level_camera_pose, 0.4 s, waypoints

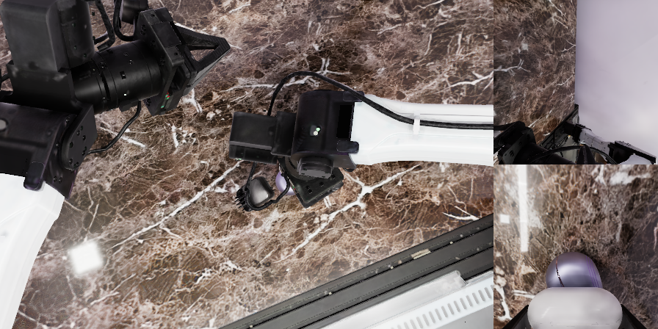R 83 709 127, 2 100 0, -52 1 85, 68. L -32 474 226, 78 42 45, 36 -91 22, 0. Camera 757, 0 98 19, 100 0 0
R521677282502600500448501585068 L492619306578542545536409522000

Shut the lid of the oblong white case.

R521677282502600500448501586083
